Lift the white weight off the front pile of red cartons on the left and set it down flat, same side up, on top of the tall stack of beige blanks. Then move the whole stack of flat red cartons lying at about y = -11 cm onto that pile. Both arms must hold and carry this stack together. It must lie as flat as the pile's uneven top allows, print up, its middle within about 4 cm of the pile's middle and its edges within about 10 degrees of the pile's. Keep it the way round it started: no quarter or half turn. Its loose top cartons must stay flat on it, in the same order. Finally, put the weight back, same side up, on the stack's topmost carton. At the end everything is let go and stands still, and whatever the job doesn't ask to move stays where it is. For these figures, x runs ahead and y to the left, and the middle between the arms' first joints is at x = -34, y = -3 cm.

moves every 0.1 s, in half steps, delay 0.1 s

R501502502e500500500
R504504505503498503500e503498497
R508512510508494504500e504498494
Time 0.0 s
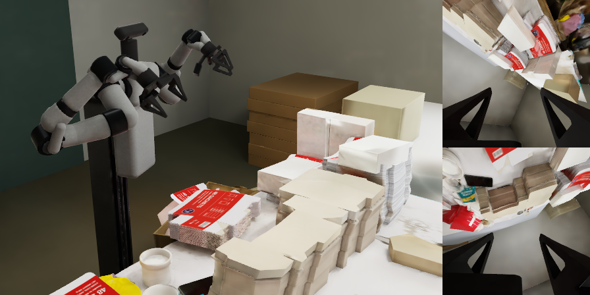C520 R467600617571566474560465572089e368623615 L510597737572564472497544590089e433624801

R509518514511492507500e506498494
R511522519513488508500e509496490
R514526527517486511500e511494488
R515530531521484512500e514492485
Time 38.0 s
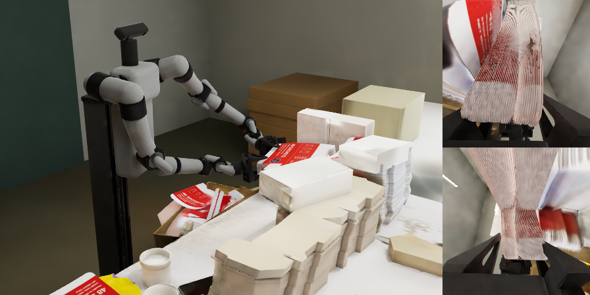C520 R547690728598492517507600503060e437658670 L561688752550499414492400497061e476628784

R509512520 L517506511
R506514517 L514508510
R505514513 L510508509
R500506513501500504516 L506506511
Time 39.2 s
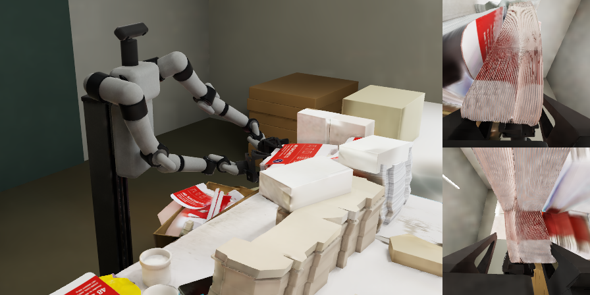C520 R551689729598491516508600503076e440657673 L563689753551497414491400498062e481630776

R494510513 L501502508
R495508510 L500504506
R496506506 L500504506
R497506503
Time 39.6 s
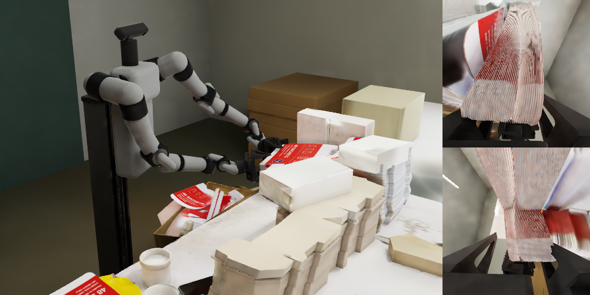C520 R550689730598492516508600503076e440657674 L564689753551497414491400498062e481630777

R498504501
R498502501
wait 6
R496504499
R490504497
R478506497
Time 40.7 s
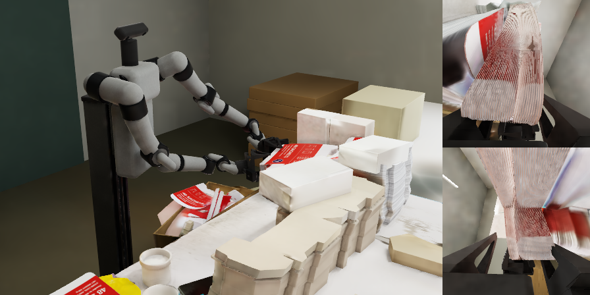C520 R550689730598492517508600503076e439657673 L564689753551497414492400498062e481630776

R468506492
R454512489
R443514484
R434514477
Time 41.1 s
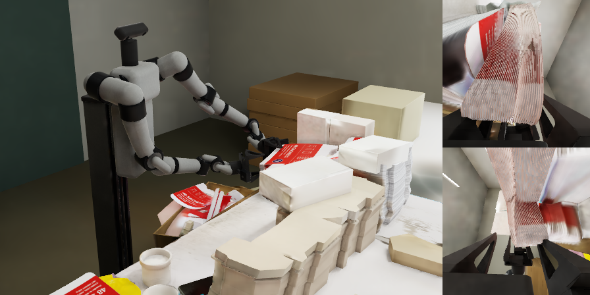C520 R541690730598491517508600503076e433660669 L564689753551497414492400498062e481630776

R433514466
R451514471
R466520453 L501496502500500500529
R472514433 L501490502500500500529
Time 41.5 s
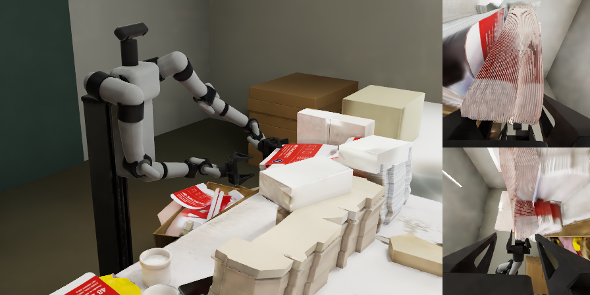C520 R531691725598490517509600504076e424663662 L564689753552497414492400498065e481629777

R475514435 L500486500500500500525
R482516430 L494494494502504499506
R490510423 L491504493
R495510413 L491506493
